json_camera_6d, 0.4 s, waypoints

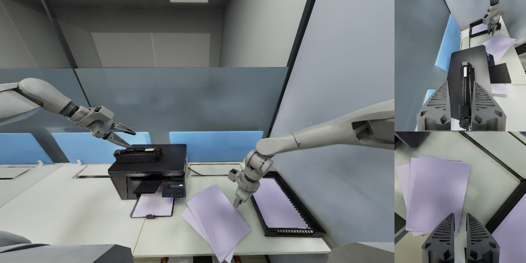R 225 406 614, -5 85 52, 78 -29 55, 37. L -358 44 597, 49 50 72, 10 79 -61, 73. Base. Camera 714, 0 -89 -46
{"right": {"position": [0.225, 0.406, 0.614], "rotation": [-0.622, -0.431, 0.654, 0.782, -0.291, 0.551], "gripper": 0.037}, "left": {"position": [-0.358, 0.044, 0.597], "rotation": [0.869, -0.367, -0.333, 0.098, 0.786, -0.610], "gripper": 0.073}, "base": [0.000, 0.000, 0.000]}

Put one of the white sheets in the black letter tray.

{"right": {"position": [0.219, 0.449, 0.635], "rotation": [-0.621, -0.436, 0.651, 0.782, -0.287, 0.553], "gripper": 0.038}, "left": {"position": [-0.358, 0.044, 0.597], "rotation": [0.869, -0.366, -0.332, 0.098, 0.786, -0.611], "gripper": 0.073}, "base": [0.000, 0.000, 0.000]}
